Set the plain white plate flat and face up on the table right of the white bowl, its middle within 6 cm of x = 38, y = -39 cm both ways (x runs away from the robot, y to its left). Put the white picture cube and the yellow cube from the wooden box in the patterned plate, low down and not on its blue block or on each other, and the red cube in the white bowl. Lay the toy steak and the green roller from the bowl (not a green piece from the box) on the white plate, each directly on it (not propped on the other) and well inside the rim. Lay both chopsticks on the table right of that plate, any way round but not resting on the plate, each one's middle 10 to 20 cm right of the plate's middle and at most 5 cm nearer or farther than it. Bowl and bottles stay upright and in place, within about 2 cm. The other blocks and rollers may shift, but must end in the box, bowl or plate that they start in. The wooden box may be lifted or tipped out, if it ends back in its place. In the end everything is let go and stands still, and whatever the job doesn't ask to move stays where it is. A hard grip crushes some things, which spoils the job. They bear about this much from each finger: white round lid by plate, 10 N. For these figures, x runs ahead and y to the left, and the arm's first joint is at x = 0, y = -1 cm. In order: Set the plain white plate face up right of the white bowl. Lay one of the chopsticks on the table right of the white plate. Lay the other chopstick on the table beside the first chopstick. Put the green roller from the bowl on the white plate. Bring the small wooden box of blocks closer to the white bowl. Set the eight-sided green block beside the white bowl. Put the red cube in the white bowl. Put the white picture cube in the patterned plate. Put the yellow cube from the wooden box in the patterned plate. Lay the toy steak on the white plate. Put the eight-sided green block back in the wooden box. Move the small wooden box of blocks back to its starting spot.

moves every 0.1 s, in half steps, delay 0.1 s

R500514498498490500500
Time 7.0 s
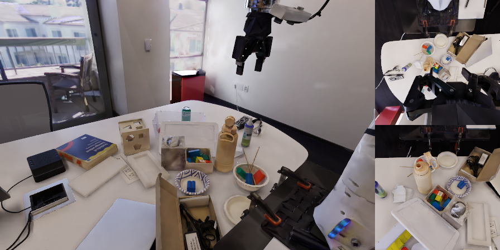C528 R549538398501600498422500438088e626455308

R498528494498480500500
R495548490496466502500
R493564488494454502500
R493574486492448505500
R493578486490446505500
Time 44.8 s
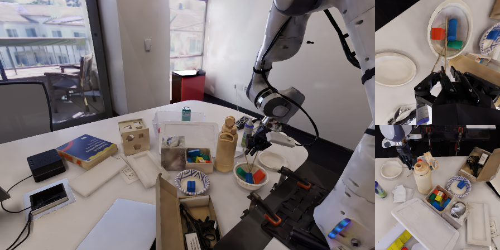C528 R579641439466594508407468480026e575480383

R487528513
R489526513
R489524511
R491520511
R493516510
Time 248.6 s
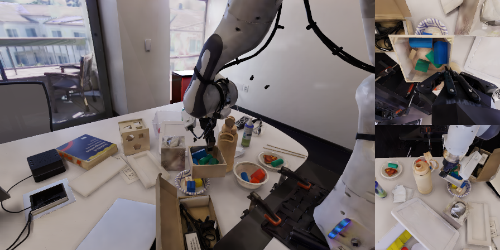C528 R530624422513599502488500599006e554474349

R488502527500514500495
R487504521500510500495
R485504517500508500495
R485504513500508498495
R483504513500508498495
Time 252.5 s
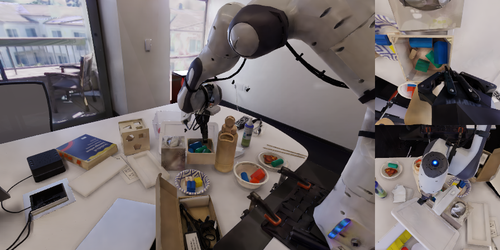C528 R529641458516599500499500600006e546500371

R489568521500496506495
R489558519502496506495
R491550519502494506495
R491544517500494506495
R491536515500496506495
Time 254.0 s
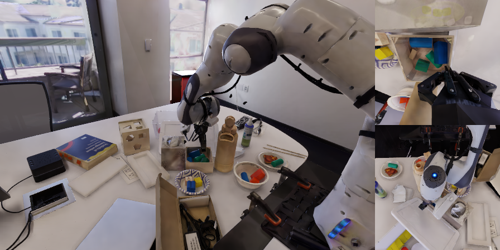C528 R528652460514599501498500600006e545509376

R500508498
R498504498
R498504498
R498504498
R500504498
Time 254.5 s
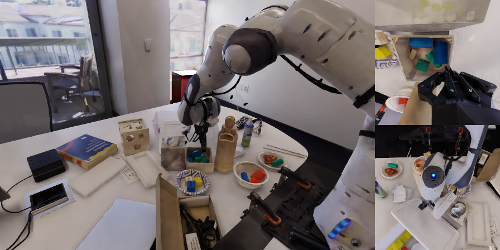C528 R528652460513599501497500600006e545509376

R500504498
R502502498
hold
hold
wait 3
R502502498500500500517
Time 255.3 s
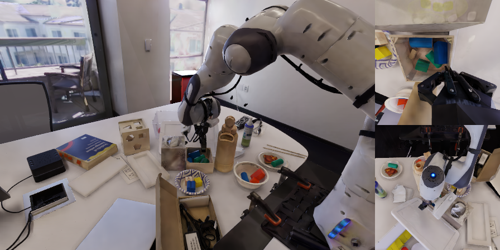C528 R528653460513599501497500600006e546509376

R502500498500500500517
R502500498500500498516
R504500500500500498507
hold
hold
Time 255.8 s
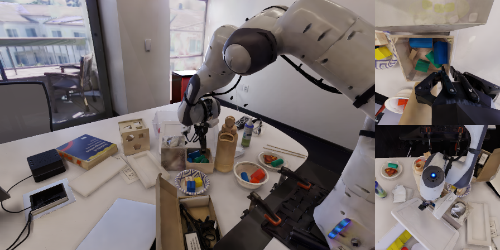C528 R528653459513599501497500600023e546508376

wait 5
R500478498
R500456496
R498430494
R495408488
R497382484
R501366480
R502354472
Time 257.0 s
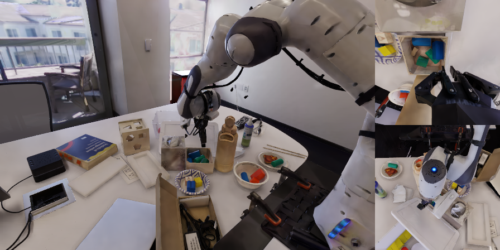C528 R527637462513599502494498600023e547499372

R502350464
R499350450496506500500
R494352438496506500500
R494370434
R496386434
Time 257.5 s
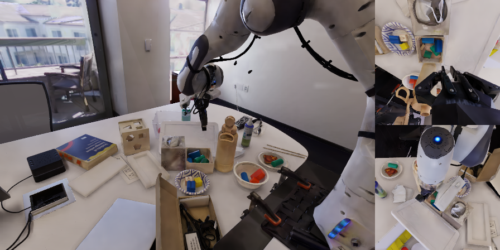C528 R525614458513599502495499600023e552485365

R501424448
R506456464
R508480475
R511492483
R507492488
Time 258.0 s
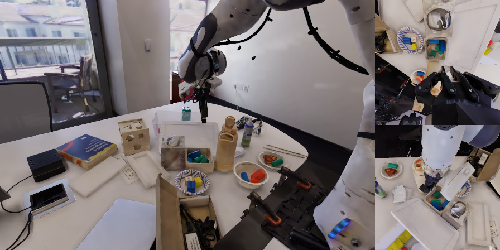C528 R524606453513599501495500600023e556477359

R503490490
R501488492
R499490492
R500492494
R502496498
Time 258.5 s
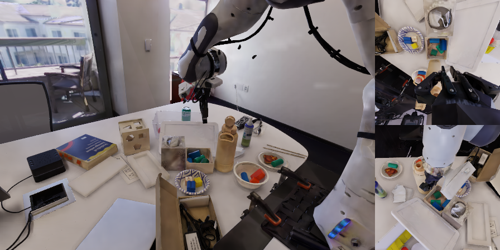C528 R525604451513599501497500600023e556476359

hold
hold
hold
hold
hold
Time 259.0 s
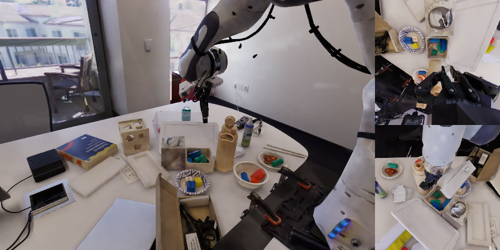C528 R525604451513599500497500600023e557476359

hold
hold
hold
hold
hold
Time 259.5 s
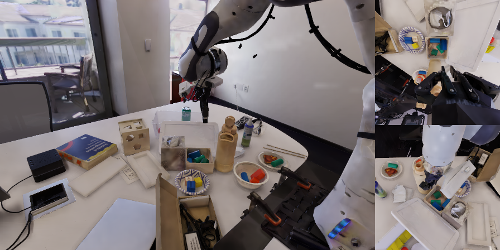C528 R525604451513599500497500600023e557476359

hold
hold
hold
hold
hold
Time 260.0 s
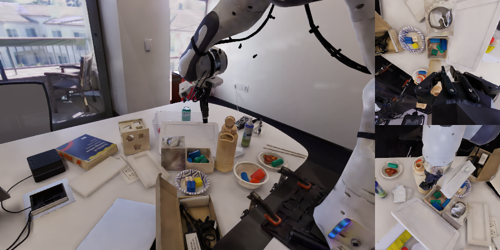C528 R525604451513599500497500600023e557476359

done
